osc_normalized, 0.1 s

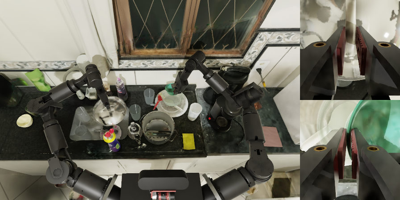R 593 -137 205, 17 10 -98, 97 17 19, 6. L 460 325 250, 0 1 -100, -90 -44 0, 12. Camera -86 34 1227, 52 1 -86, 0 -100 -1

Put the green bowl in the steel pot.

[-0.039, 0.040, 0.003, -0.002, -0.001, -0.005, 1.00, 0.000, 0.000, 0.000, 0.000, 0.000, 0.000, 1.00]
